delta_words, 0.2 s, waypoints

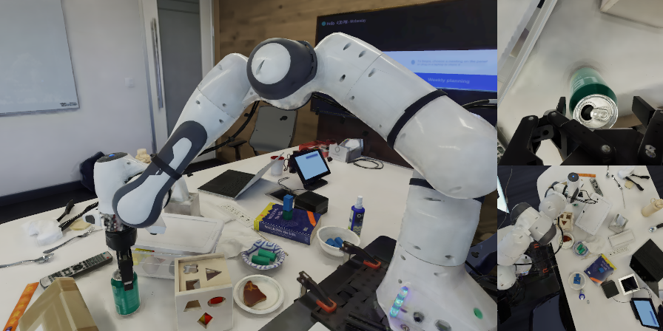R -312 556 618, 0 100 -2, 46 -2 -89, 88. Camera 661, 1 34 94, 100 -2 0

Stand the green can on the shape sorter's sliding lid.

R left 9 down 17 away 1 tipaway 1 close 1
